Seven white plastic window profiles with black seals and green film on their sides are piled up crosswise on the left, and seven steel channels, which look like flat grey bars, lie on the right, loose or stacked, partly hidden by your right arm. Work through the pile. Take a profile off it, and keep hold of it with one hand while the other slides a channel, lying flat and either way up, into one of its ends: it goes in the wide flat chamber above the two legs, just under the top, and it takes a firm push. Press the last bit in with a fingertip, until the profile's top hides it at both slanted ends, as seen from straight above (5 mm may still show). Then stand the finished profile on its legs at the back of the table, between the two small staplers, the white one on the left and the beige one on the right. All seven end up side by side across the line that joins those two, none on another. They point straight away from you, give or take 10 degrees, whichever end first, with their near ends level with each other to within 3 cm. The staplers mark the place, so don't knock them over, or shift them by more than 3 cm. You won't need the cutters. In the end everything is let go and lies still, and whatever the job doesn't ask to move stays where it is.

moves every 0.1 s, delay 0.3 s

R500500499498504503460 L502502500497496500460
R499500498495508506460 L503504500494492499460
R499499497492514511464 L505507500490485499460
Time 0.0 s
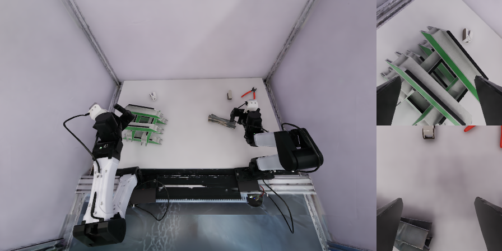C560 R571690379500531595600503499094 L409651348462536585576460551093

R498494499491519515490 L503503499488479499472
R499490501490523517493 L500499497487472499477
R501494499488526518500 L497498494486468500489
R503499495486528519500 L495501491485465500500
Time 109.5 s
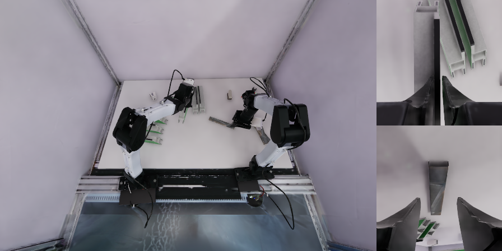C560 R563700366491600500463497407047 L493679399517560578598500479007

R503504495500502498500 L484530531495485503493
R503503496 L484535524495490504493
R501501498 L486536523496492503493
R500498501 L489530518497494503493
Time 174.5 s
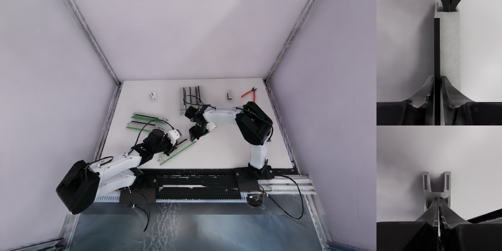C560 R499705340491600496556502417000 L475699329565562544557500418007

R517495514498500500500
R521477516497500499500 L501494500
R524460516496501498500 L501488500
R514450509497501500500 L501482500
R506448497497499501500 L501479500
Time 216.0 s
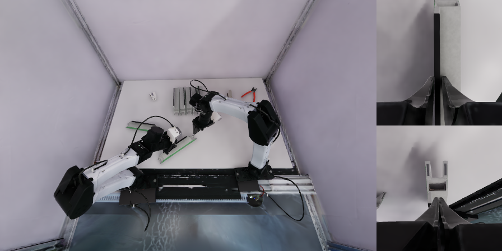C560 R505688347489599492556499417000 L475694330564563544557500418007

R576507515501471498510 L494452540500495500493
R575506510502465499506 L485471551499488501493
R575507508503462498500 L479490556497482503493
R576508508503461498500 L474505562496477503493
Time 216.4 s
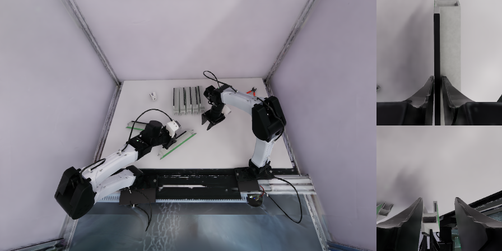C560 R522690357489599491561499421044 L475684336563561548561500420007

R576508509503461497500 L472506568497472502493
R577510509502461497500 L472498577501469500493
R577512510501461497500 L471491582505466499493
R576513512501461496500 L471489584506466499493
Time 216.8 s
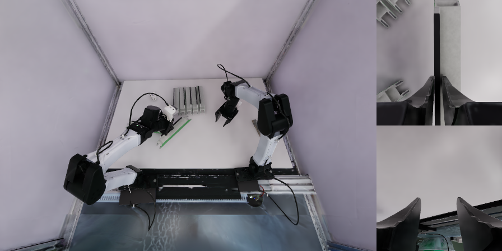C560 R544692363491599491581502441046 L469681353552565555574498432007

R575511515501461497500 L469490584505465499493
R574508518503461497500 L467492583504464500493
R575508519503461497500 L466493581504463500493
R570508517502463497500 L467496575504465500493
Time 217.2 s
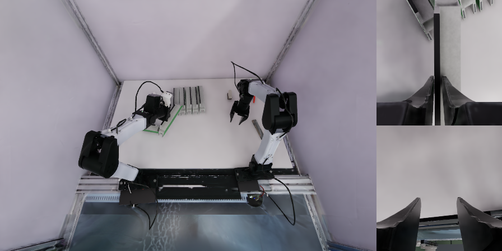C560 R567695367494599490595502468046 L463682376533566568590499457007

R565507516502465497500 L468500568503467500493
R550510513502471497500 L474510555501475501493
R537511510501477498500 L479520544499481502493
R521509507501484498500 L486528534498488502493
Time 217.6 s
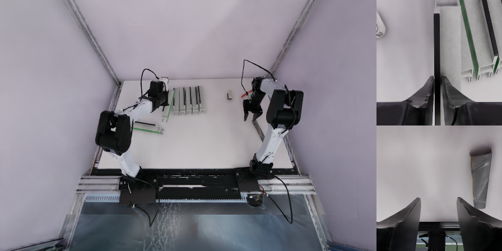C560 R591698373498600491600502502046 L456681404508563577600499490007

R511505506502490498500 L491532530498492502493
R506502504502494498500 L494528524500494502493
R505500504502497498500 L495523521501495502493
R504500503502498498500 L496514516503496502493
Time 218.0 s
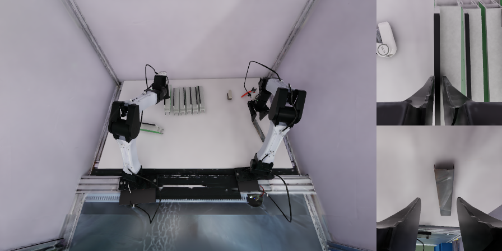C560 R599701374499600490598503519046 L454690417499565576600499503007

R504499502502499498500 L498507515504496501493
R503500502 L499503512505496501493
R502499501 L499503511505496501494
L498503509504496501493
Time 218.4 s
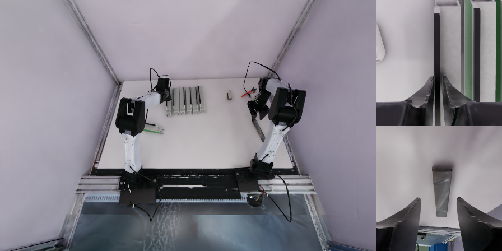C560 R599701374500600491598502522046 L454699420497567574600500504007

L497503507503497502493
R500499498 L496503505502497502493
R499499498 L496503505502497502493
R499499498 L496503505502497502514
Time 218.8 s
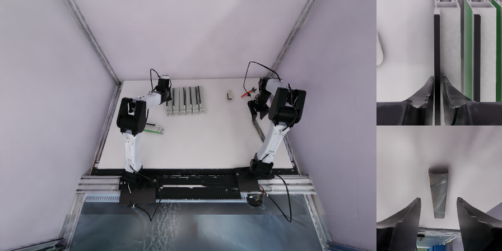C560 R600701375501600492597501522046 L455699422497565576600499505007

R499499498 L496503504502497502513
R500498499 L497503503501497502512
R500498499 L497504499
R500498500 L499505497
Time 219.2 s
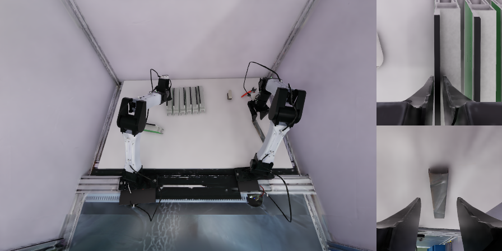C560 R600701375501600492597501522046 L454699423496564577600499505013

R500498500 L500505495
R500498500 L501505495
L501489497501501499500
L501473500504501498500
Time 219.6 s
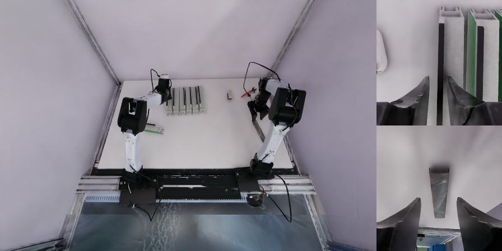C560 R600701374501600492597501522046 L454699424493562578600500508019

L500455502507501498500
L499438503511501497500
L489433493511501497500
L480433483511501497500
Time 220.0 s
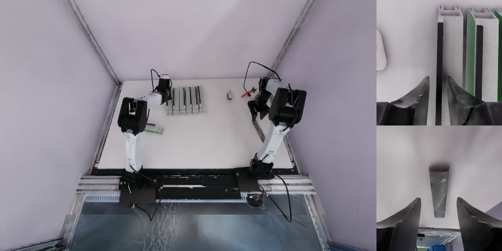C560 R600701374501600492597501522046 L454699424494562578600500508019

L470451468507496498509
L464472459503492498509
L465491458500484499506
L469500458498477498500
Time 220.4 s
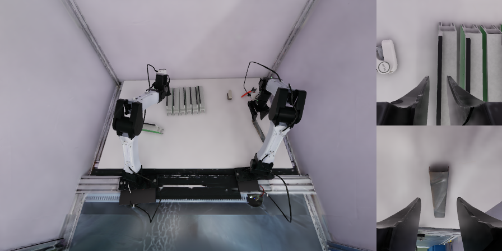C560 R600701374501600492597501522046 L452682421494555583600497509021

L471502459498471498500
L471502456498468498500
L473502452498467499500
L472503450497466499500
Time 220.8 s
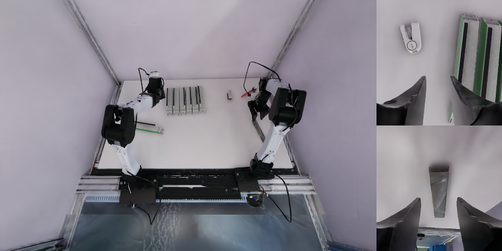C560 R600701374501600492597501522046 L442681410480556580597497526027

L470505448497465499500
L468507447496464499500
L467508444495464500500
L468508442494464500500
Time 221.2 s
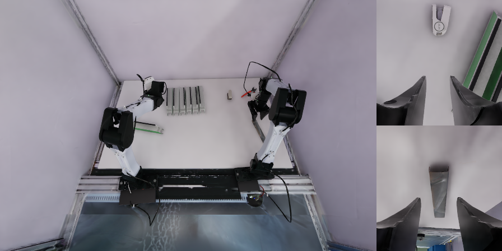C560 R600701374501600492597501522046 L438682401462558572587496550027

L468506442495464501500
L469502444496465501500
L471501447496465502500
L471503447495466502500
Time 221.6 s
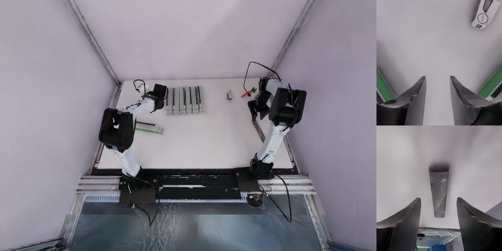C560 R600701374501600492597501522046 L430686387440562551563497578027

L473507450494470503500
L474511452493473504500
L478517462493481504500
L481520473495487504500
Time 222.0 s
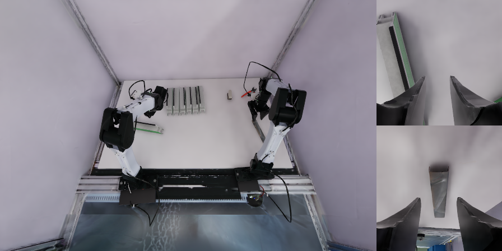C560 R600701374501600492597501522046 L426686378431564534540495592027

L484515480495492504500
L486511481494495505500
L487507483494497505500
L487505483493498505500
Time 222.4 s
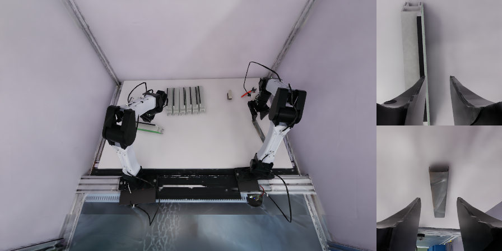C560 R600701374501600492597501522046 L424690372426565521524496597027

L487504483493499505500
L487504483493499505500
L488504484493499504500
L491501488495499503500
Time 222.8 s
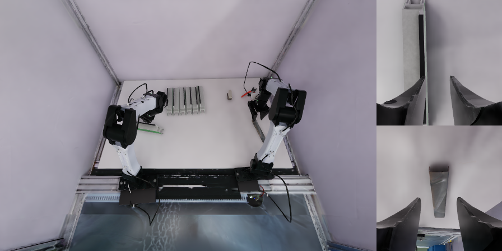C560 R600701374501600492597501522046 L423692371426564520521495598027

L495499493497500502500
L498499497
hold
hold
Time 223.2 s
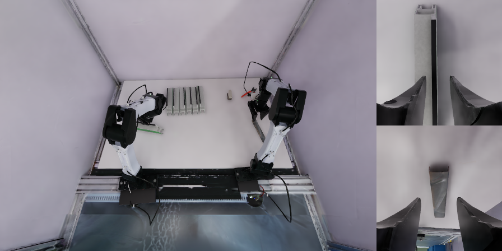C560 R600701374501600492597501522046 L420693368423563515520501598027

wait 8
R500512501 L501506502502500499500
R500523502 L500513504503499499500
R500529502 L500517503
R501532502 L500518504
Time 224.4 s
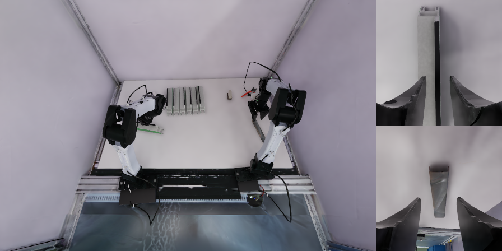C560 R600701374501600492597501522046 L420693367423562515520502598027

R501530503 L500517502500499500500
R500526503 L499517500
R500518503 L499514500
R500513502 L499511500
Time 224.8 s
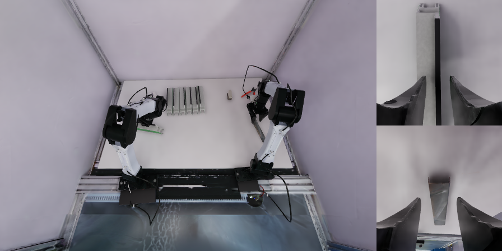C560 R600707374501600492597501522046 L420696367423562516520500598027

R500510501 L500508502
R500509500 L500507501
R500509499 L499506501
R500509498 L500503501
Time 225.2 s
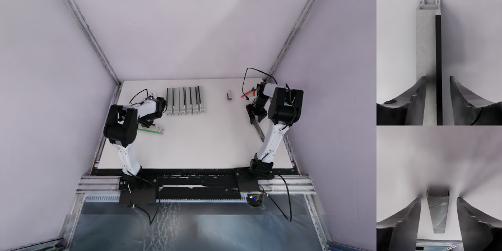C560 R600710375501600494597500522046 L420698367423562515520501598027

R500508498497500500460 L500503501500499499472
R500505499498500500460 L500503500500499499472
R499504499499500500465 L501503501500499499483
R499504500499500500475 L502503499499500498493
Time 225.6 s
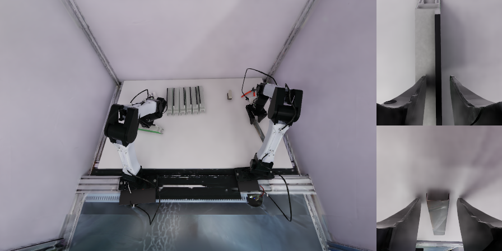C560 R600711375502600493597500522041 L420699367423562515520502598022

R499504500499500500475 L502503499499500498493
R499504500499500500475 L502503499499500498493
R499491500 L502490499
R499479500 L502477499
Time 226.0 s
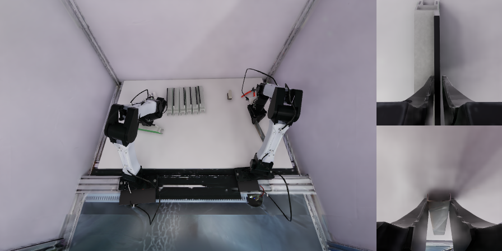C560 R601711375502600493597500522025 L419699367422561515520501598007

R499470500 L502468499
R499462501 L502459499
R499466501 L501462501
R499472500 L500467501
R499476500 L499472501504501501493
R499478502 L499473502505501501493
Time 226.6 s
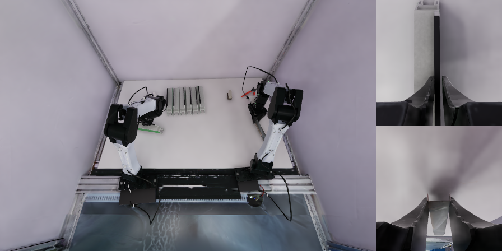C560 R601708375502600491597500522025 L420696367424563512519504598007

R500478504504500499490 L499473503506501501493
R500480505504500499490 L500475504506501501493
R500485504504500500490 L500482505504501501493
R499492502 L499491503
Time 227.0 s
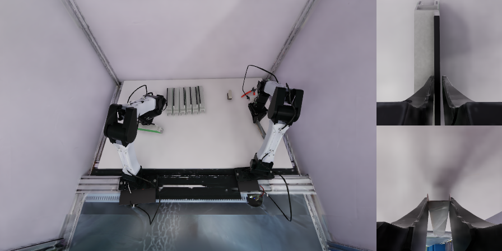C560 R600705374501599489597501522025 L420693366424564512519505598007

hold
R499504499 L498502500
R499504499 L499502500
R500504499 L498502500
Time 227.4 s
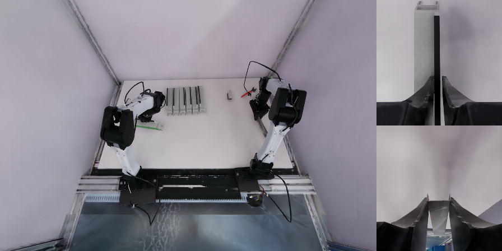C560 R601700375502600493597499522025 L420688367424564514519501598007

R500504499 L498502500
R500504499 L498503500
R500504499 L499503500
R500504499 L500504500
